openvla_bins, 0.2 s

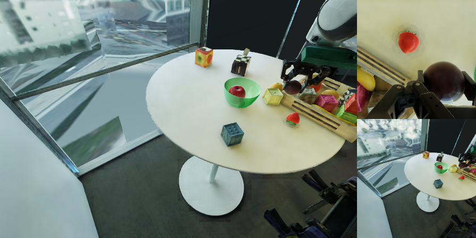R 412 -111 622, -2 68 73, -95 -23 20, 51. Camera 511, -1 -70 -71

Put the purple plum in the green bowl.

102 120 136 128 93 93 30
